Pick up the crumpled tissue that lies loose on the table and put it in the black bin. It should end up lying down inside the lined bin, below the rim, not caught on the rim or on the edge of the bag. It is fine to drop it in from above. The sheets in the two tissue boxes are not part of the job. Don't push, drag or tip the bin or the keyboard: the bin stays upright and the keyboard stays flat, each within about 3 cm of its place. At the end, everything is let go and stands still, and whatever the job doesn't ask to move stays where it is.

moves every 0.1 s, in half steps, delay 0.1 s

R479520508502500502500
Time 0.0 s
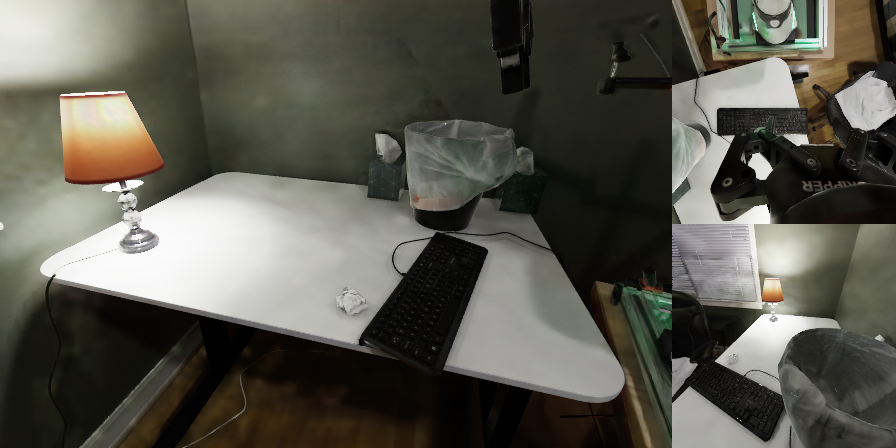C526 R556511357522596483446497416089e648433317

R460540518502500504500
R442560526505500506500
R433572529505500506500
R431576529507500505500
R448554519504500504500
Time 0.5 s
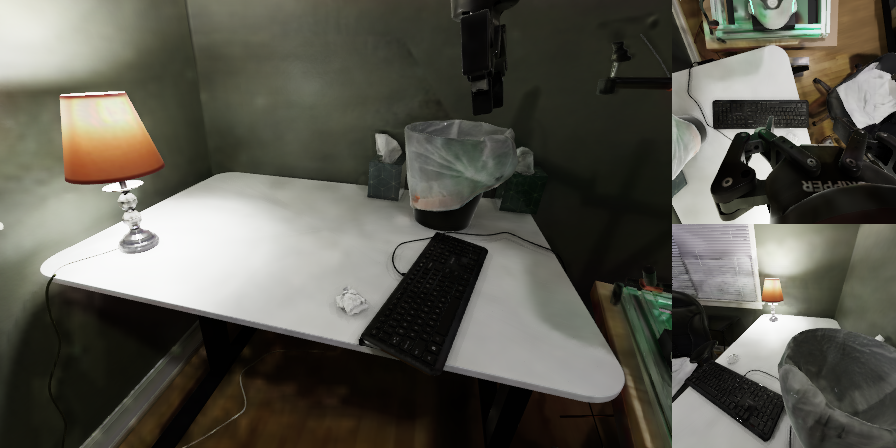C526 R548519360518597485446497416089e643432320

R450552519506500503500
R448554523507500505500
R440562526509500507500
R456548520507500505500
R456554522506500503500
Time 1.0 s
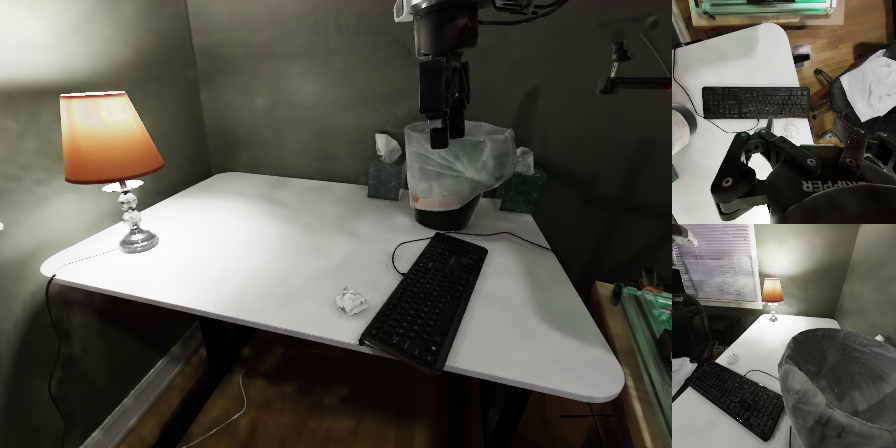C526 R539530364515598487446497416089e634432324

R452560525509500505500
R444568528509500505500
R460554522508500503500
R460558522508500503500
R454562525509500505500
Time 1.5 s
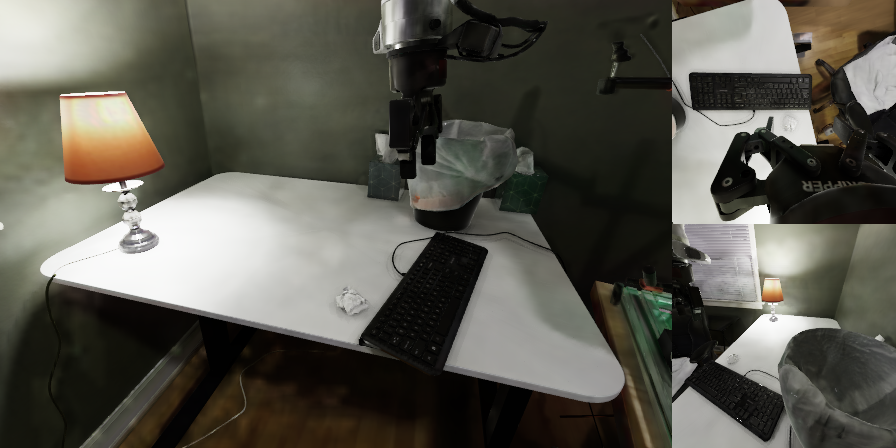C526 R531541367511599489446497416089e626432328

R448570527511500505500
R462556520508500503500
R460562520508502503500
R456564520509502505500
R450572525511502505500
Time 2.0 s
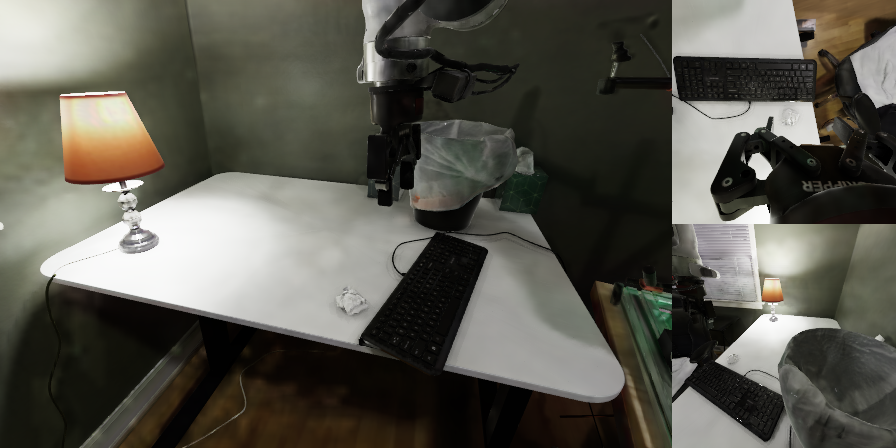C526 R524553371507599492447497415089e617434332

R462556520508502503500
R462562518508502503500
R456566520509502505500
R450574523509500505500
R460558518506500503500
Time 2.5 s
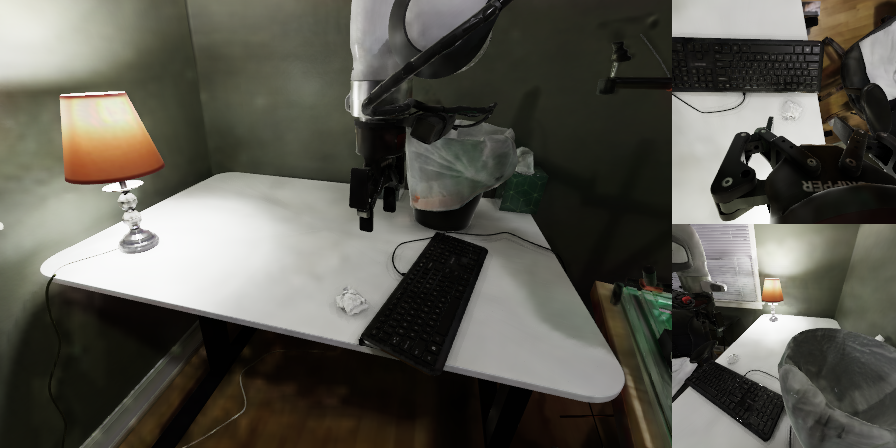C526 R518565373504600495447498415089e609437336

R460564518506502503500
R458570520508502503500
R454578521509502505500
R462562518506502503500
R465560515
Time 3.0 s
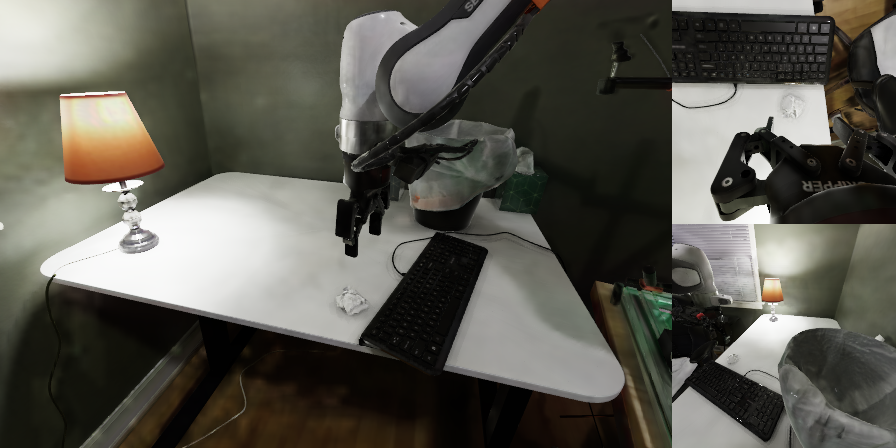C526 R512578376501600498447498415089e600442341

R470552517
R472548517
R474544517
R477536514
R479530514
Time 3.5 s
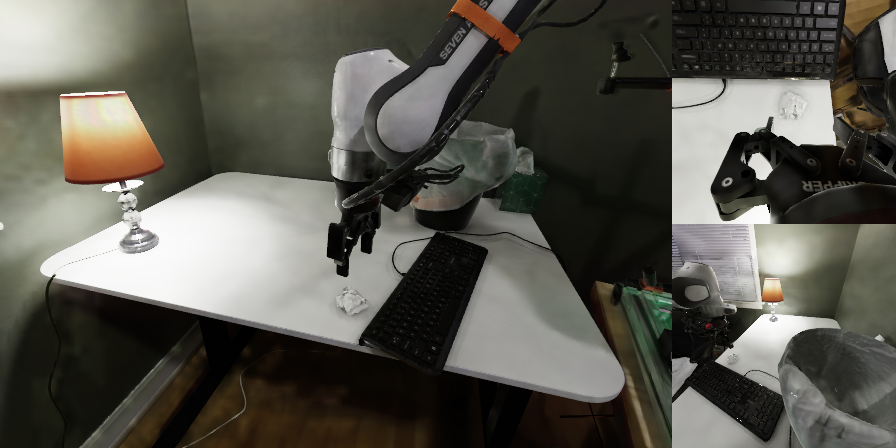C526 R509588376500600498447498415089e593447344

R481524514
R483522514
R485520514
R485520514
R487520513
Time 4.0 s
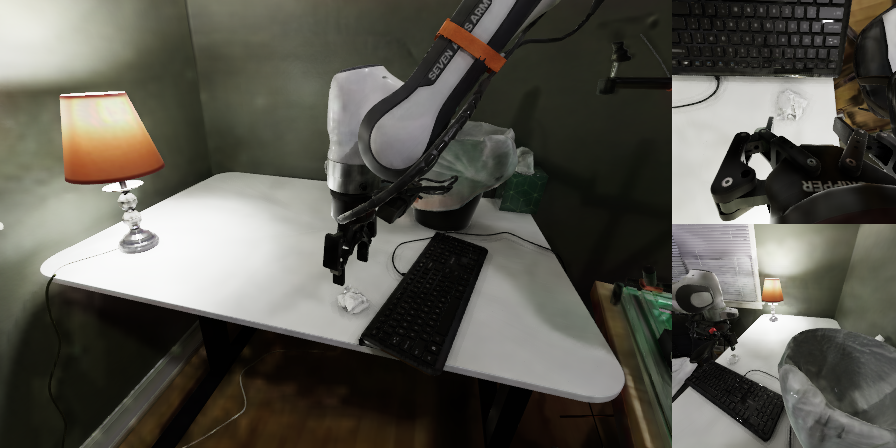C526 R508592377500600498447498415089e590449346

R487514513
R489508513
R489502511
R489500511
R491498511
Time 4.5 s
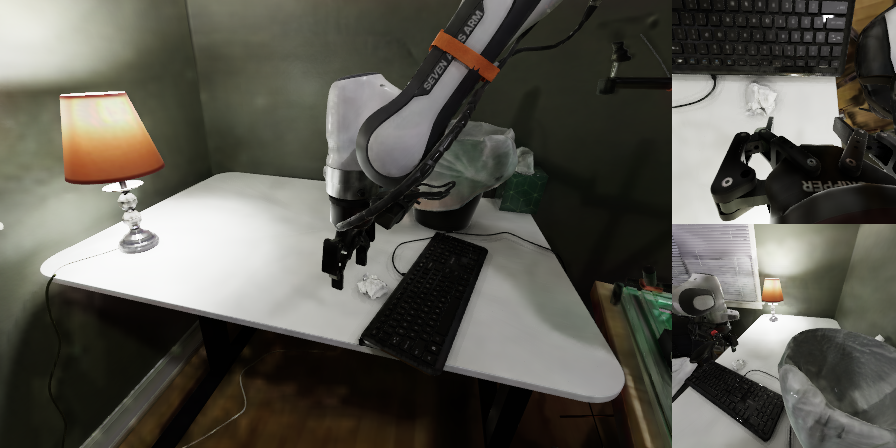C526 R507594377500600498447498415089e588451347

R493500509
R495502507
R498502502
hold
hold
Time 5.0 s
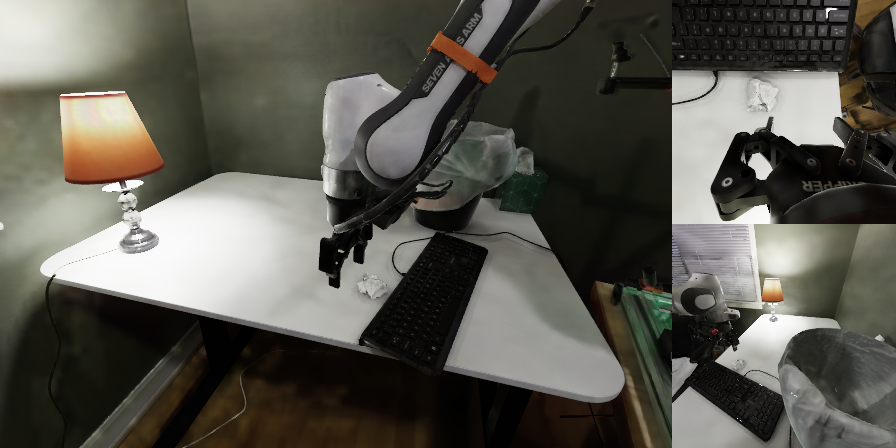C526 R506594378500600500446500416089e588451347

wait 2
R517498512
R533498525
R556500541
R575500549
R583514550
R583524544498494502500
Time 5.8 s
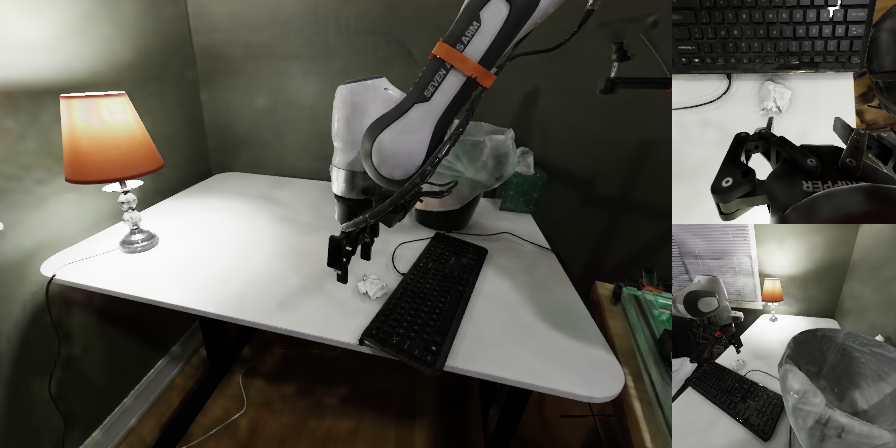C526 R511596385501600501444501417089e588451348

R563538526498494502500
R543548508498494502500
R524552498498494500500
R513554493498494500500
R508546495498494500500
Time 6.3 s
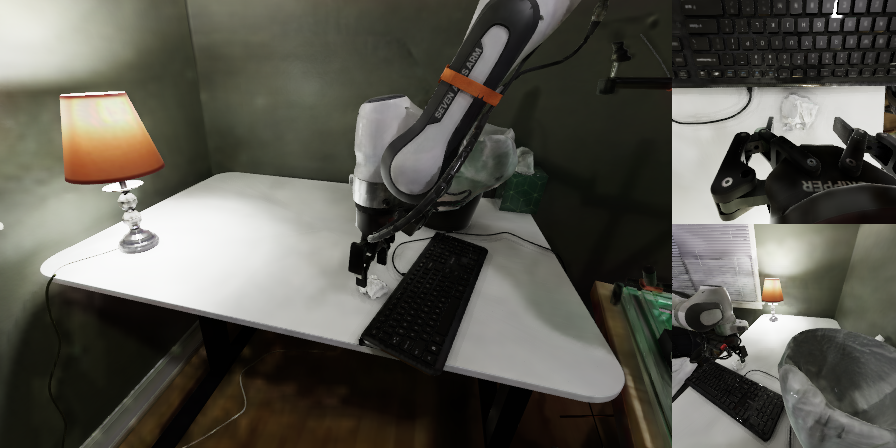C526 R520604390501600501445501417089e588453352

R506538497498494502500
R502524502
R500516502
R500508504498496500460
R500502504498496500460
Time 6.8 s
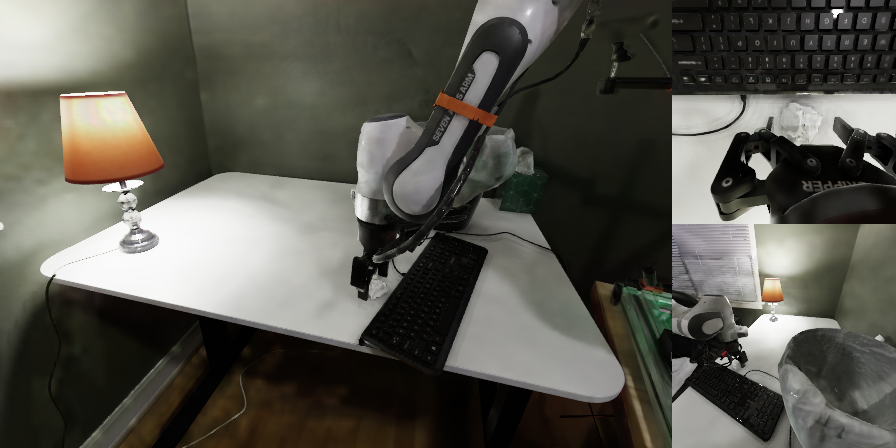C526 R520610389500600501445501416087e585456353

R500500504498496500460
R502500502498496500460
R504500502498496500460
R504500502498496500460
R504500502498498500460
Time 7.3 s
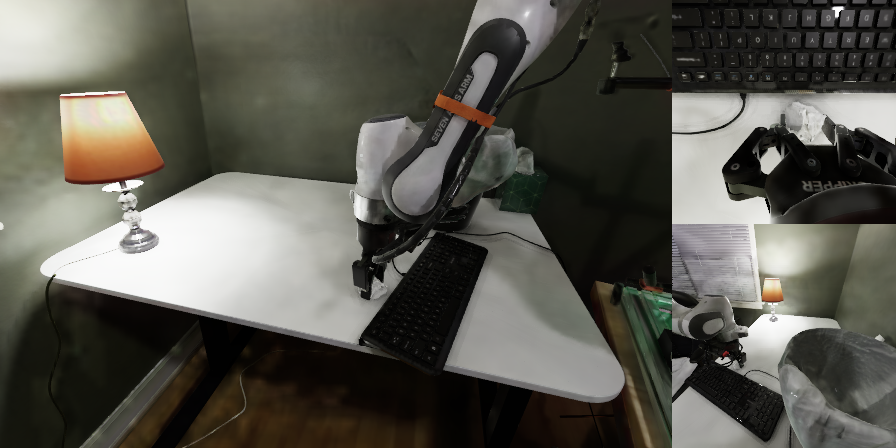C526 R520610389500600501446501416057e585457354

R504500500498498500460
hold
R502500496
R502500496
R501500494
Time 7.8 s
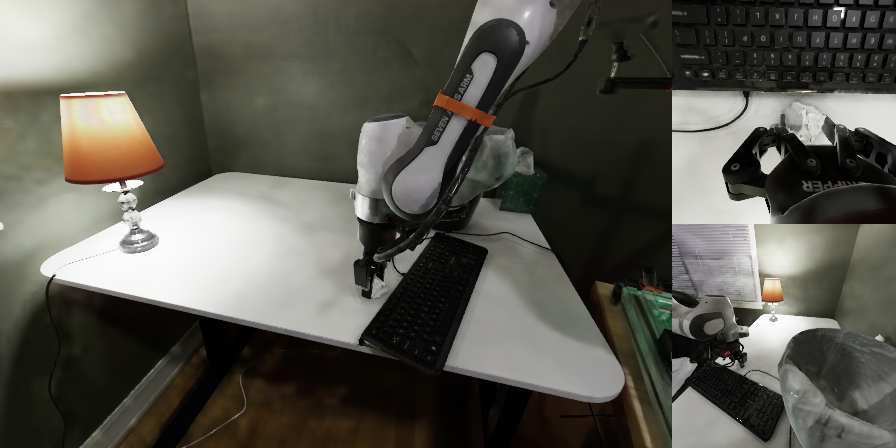C526 R520610390500600500447500415057e585456354

R499484494
R499466494
R502428496
R502392496
R504378498
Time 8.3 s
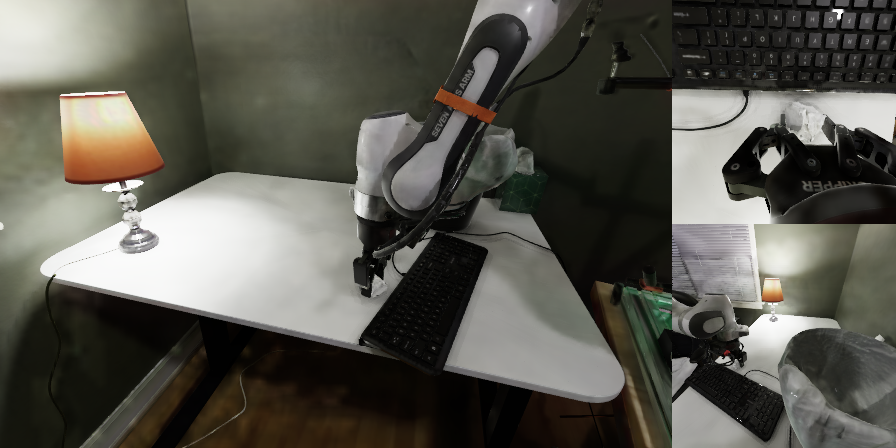C526 R520607390500600500447500415057e587455354

R506378495
R511412491
R515446488
R517474488
R515488488
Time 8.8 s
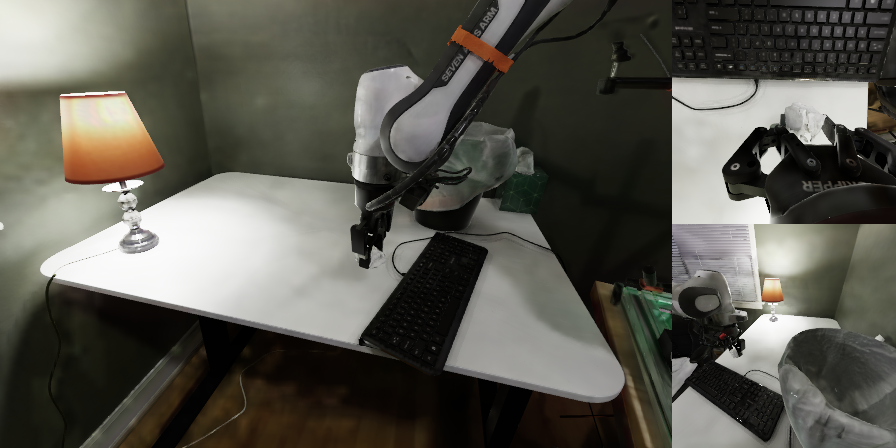C526 R519592391500600500447500415057e594447349

R513490491
R511488491
R507488493
R506488495
R504492498
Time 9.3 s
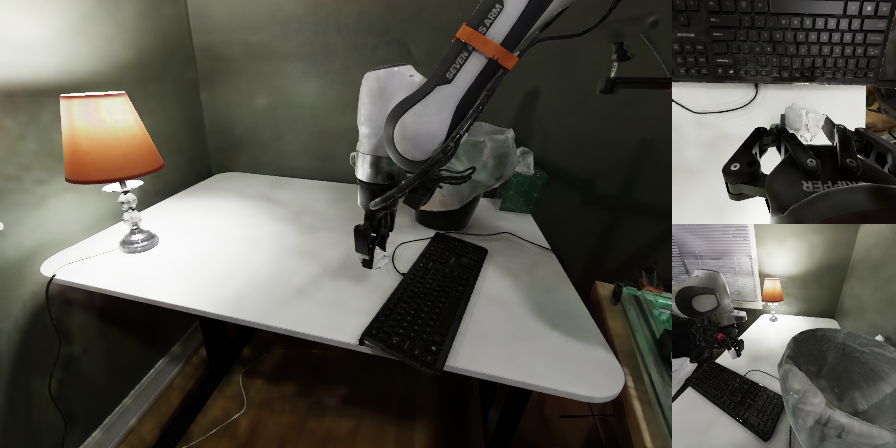C526 R520591390500600500447500415057e595447348

R502496498
hold
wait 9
R508480515
R517460530
R531424553
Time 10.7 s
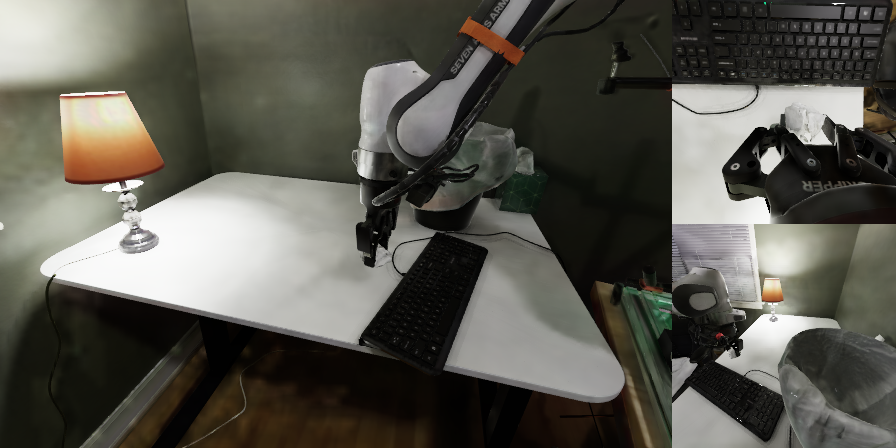C526 R521590389500600500447500415057e597445348

R541394572
R550374583
R555368585
R556370583
R556376583
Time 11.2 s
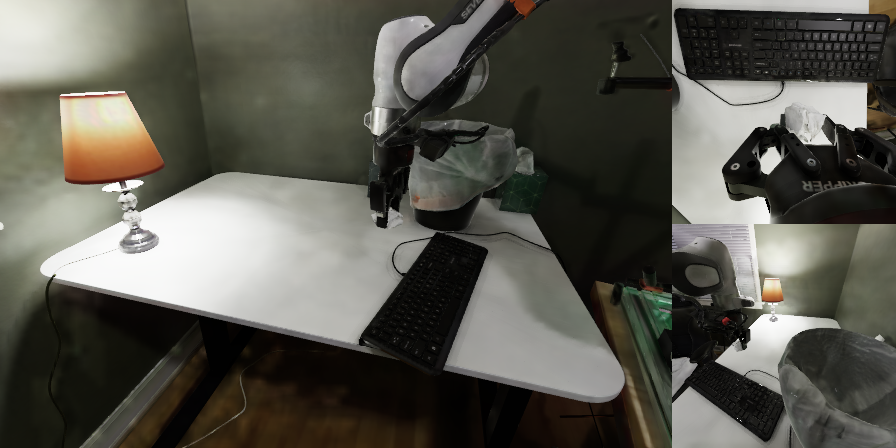C526 R528573402500600499447500415057e607440345

R557384585
R557388589
R557394593
R560400597
R560406603
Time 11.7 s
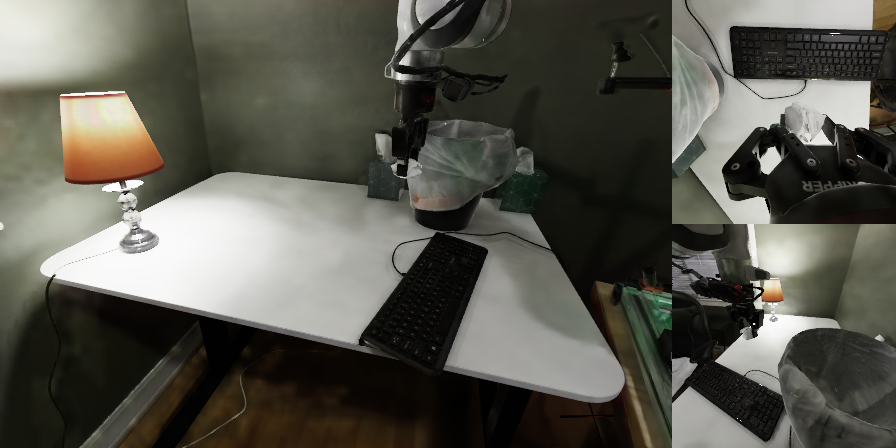C526 R539552418500600500447500415057e616436342

R563412606
R558426603
R554440595
R547450588
R545462588
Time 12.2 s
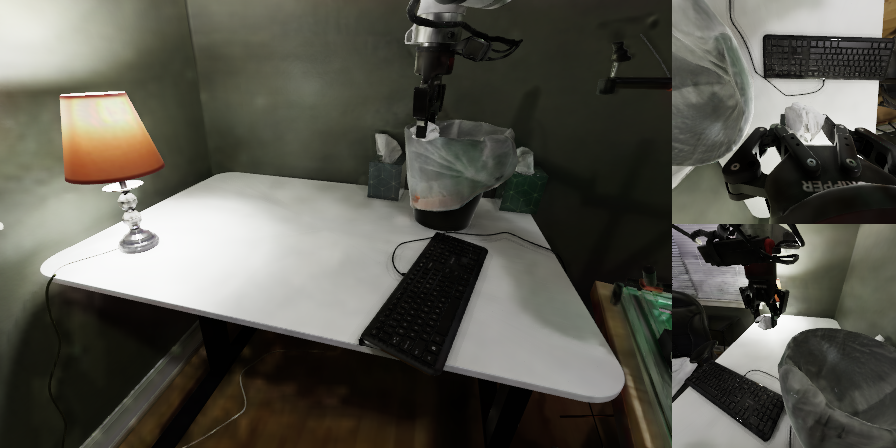C526 R551537435500600500447499415057e620436343

R543470592
R544478596
R546486600
R546494604
R546498604
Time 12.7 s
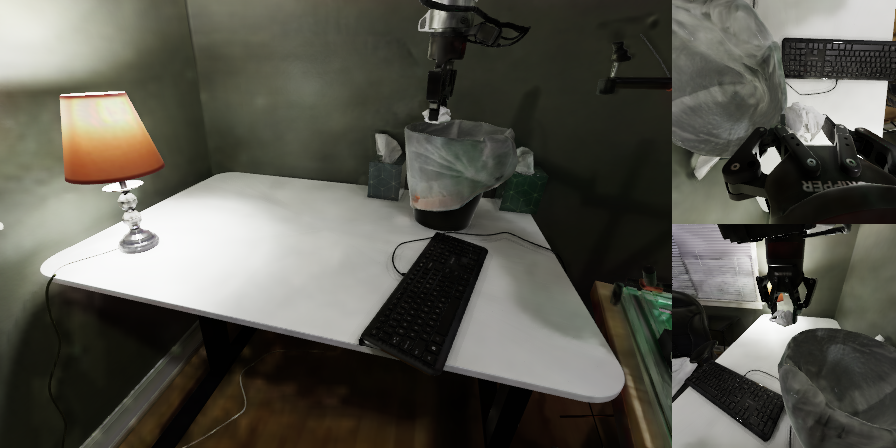C526 R560531448499600500447499415057e620437348

R549506606
R549512606
R548516604
R548524604
R546528604
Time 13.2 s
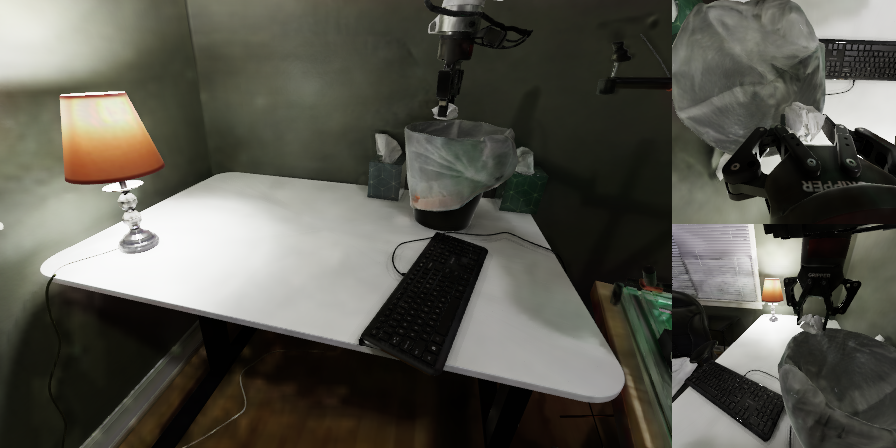C526 R570532463499600499447499415057e617440356

R537526587
R532528579
R529528571
R524522562
R521518552
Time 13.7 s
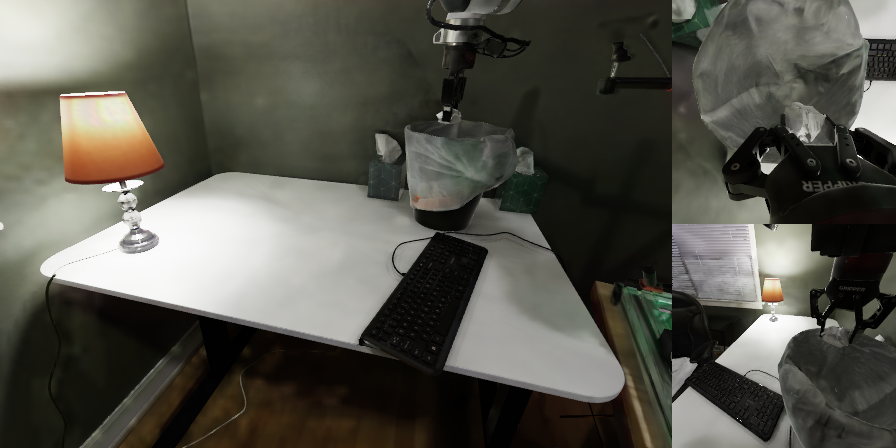C526 R576537475499600499447499415057e615445364

R514512541502502498533
R509506529502502498533
R504502524502502498533
R504500520502502498524
R506500520502502498515
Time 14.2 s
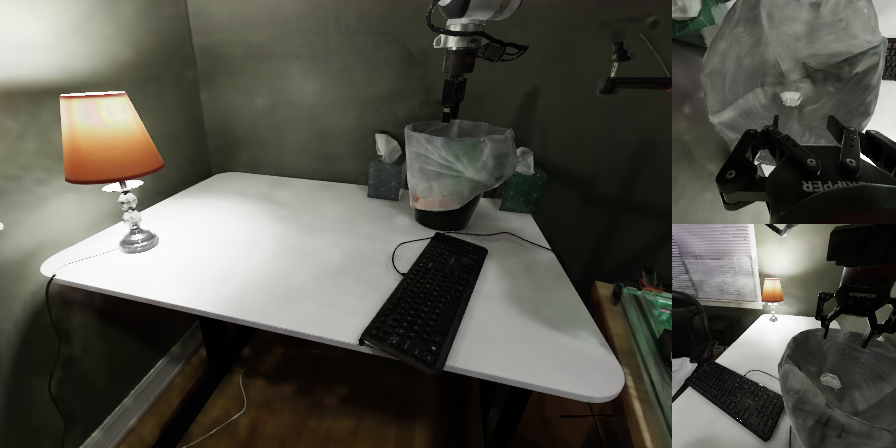C526 R578539479499600499447499415079e614447367

R506502520502502498505
R506502516
R505504512
R503502508
hold
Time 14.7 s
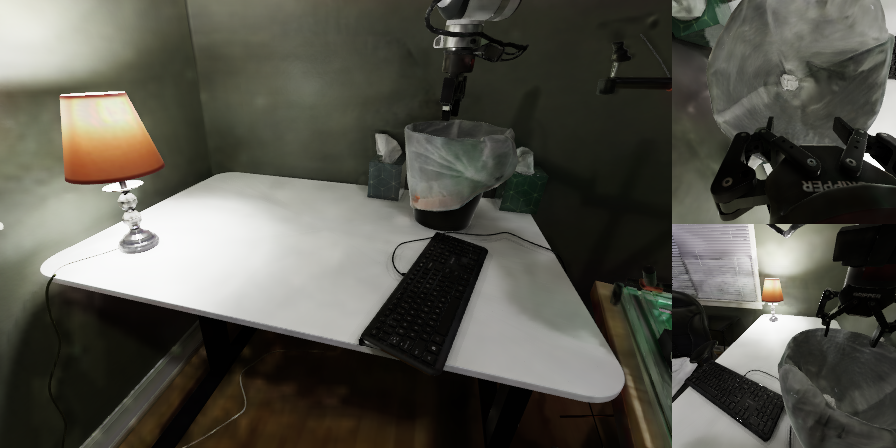C526 R578539481500600500447500415089e614448368

hold
hold
hold
R502476498
R502456496
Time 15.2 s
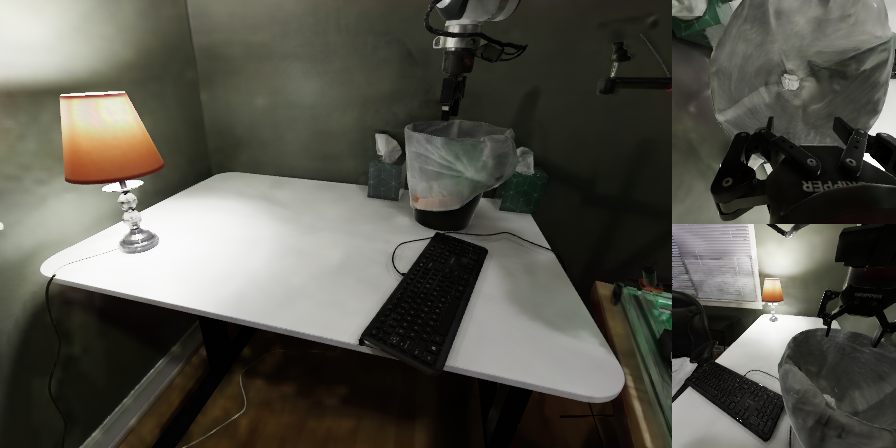C526 R578539481500600500447500415089e614449368

R502424498
R502402496
R501420494
R503446494
R505478493
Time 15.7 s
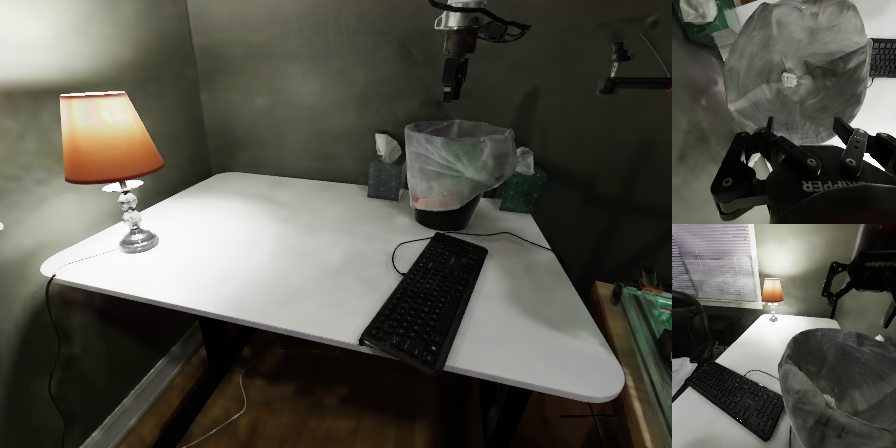C526 R578527482499600500447500415089e614448368

R506496495
R506500495
R506500495
R506500495
R506500495
R506500495
R504500496
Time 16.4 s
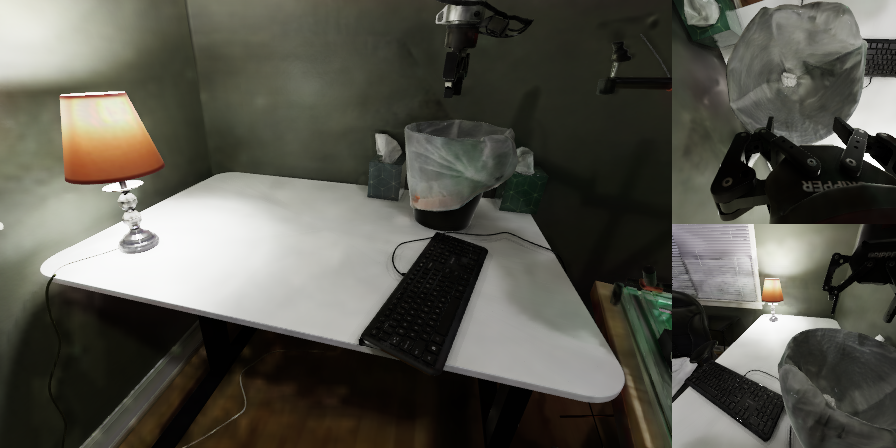C526 R578525481500600500447500415089e614448367

R502500496
R502500496
R500498496
R498498496
R498498498
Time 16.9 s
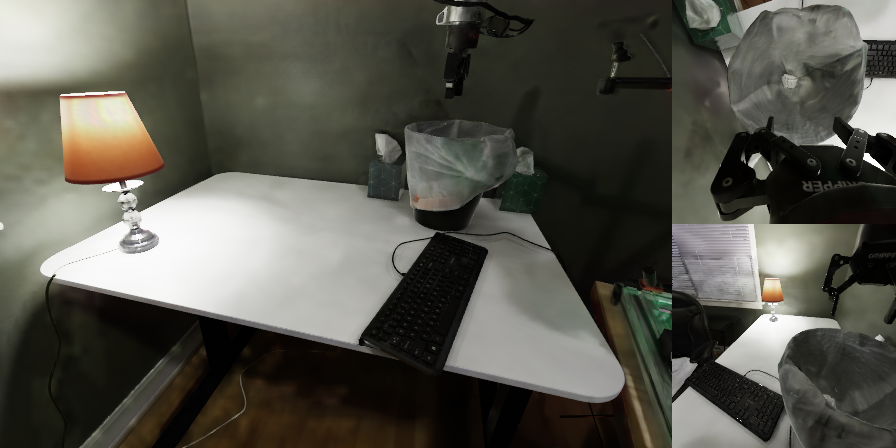C526 R579525481500600500447500415089e615447367

hold
hold
hold
hold
hold
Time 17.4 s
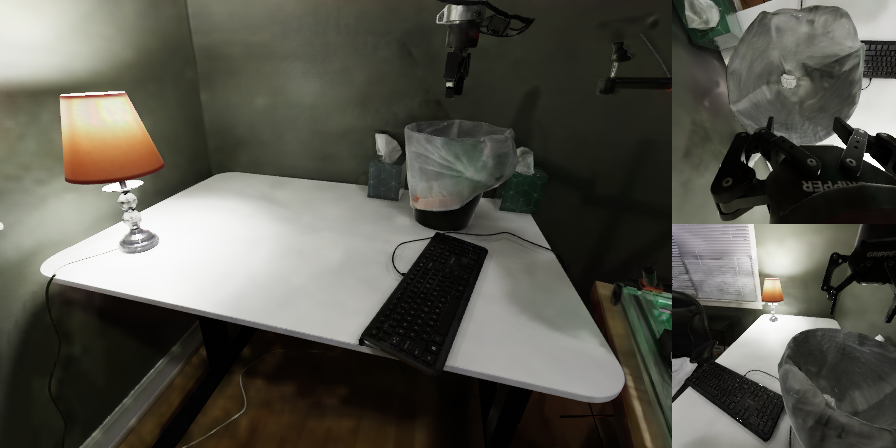C526 R579525481500600500447500415089e615447367

hold
hold
hold
hold
hold
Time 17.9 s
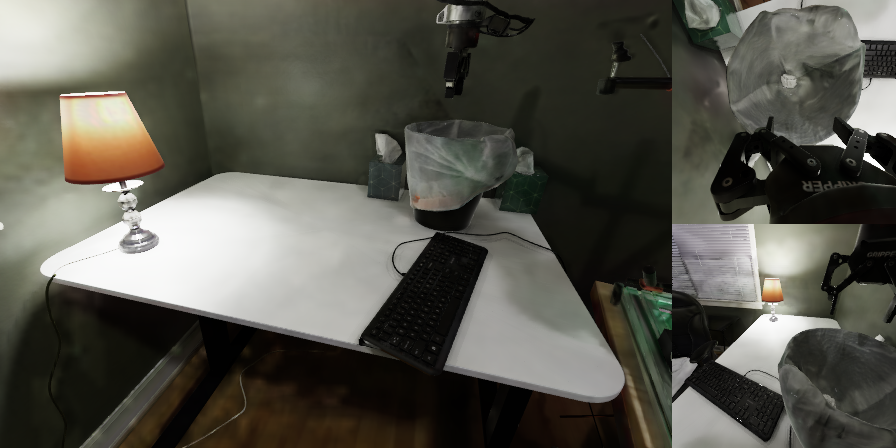C526 R578525481500600500447500415089e615447367

hold
hold
hold
hold
hold
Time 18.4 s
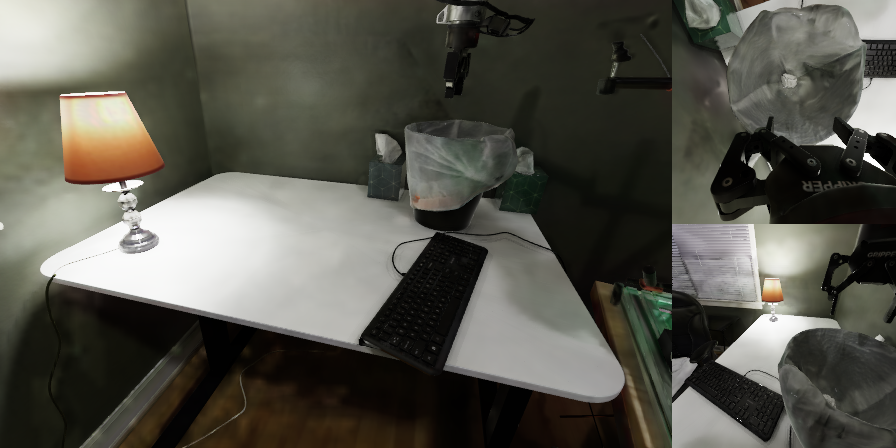C526 R579525481500600500447500415089e615447367

done
